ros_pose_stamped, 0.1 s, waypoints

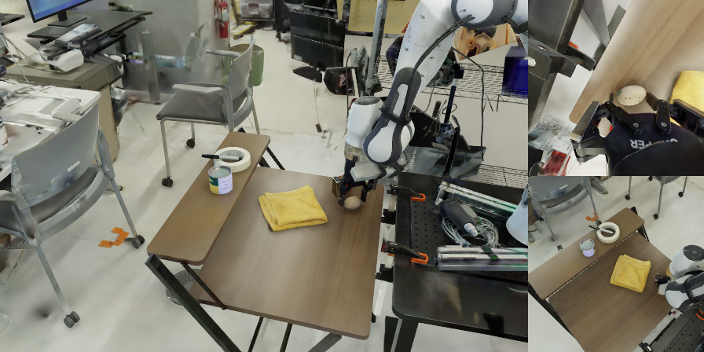R 473 -123 20, 1 1 -100, 80 60 1, 73. Camera 393 1059 882, 25 -80 -55, -95 -30 0
pose: {position: {x: 0.4732, y: -0.1227, z: 0.0198}, orientation: {x: 0.449, y: 0.893, z: 0.004, w: 0.002}}
gripper: {position: 0.0735}

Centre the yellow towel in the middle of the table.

pose: {position: {x: 0.4727, y: -0.1222, z: 0.0428}, orientation: {x: 0.451, y: 0.893, z: 0.001, w: -0.002}}
gripper: {position: 0.0797}
